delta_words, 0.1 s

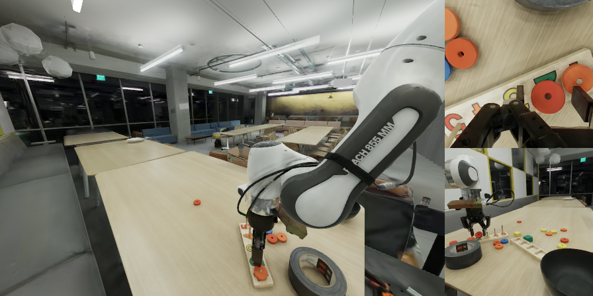R 104 421 333, 1 100 0, -35 0 -94, 54. Camera 460, 0 25 97, 100 1 0

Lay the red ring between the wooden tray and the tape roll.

R right 0 tipaway 0 close 4
